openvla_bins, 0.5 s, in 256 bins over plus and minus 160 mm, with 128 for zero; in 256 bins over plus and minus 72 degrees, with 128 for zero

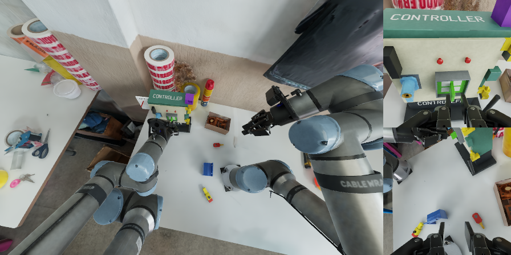R 230 9 487, -60 41 69, 38 -62 69, 33. L -115 -22 606, 13 -48 87, 99 15 -7, 19. Camera 762, 7 -38 -92

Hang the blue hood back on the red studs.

128 128 128 128 128 128 97 128 128 128 129 129 129 56
